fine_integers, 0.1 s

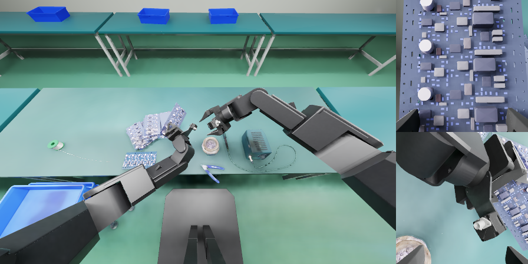R 492 -11 273, -4 69 -72, 72 52 46, 63. L 552 152 174, 86 45 -23, 1 -46 -89, 66. Base. Camera 220 26 702, 50 -1 -87, 0 -100 1
49169,-1089,27345,-10154,-24490,-9566,6291,55180,15199,17382,-18281,6290,-10544,6638,0,0,0

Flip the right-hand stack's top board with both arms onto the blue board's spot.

49180,-1090,27357,-10153,-24477,-9585,6371,53980,14531,17331,-16881,7113,-10394,2608,-7,0,0
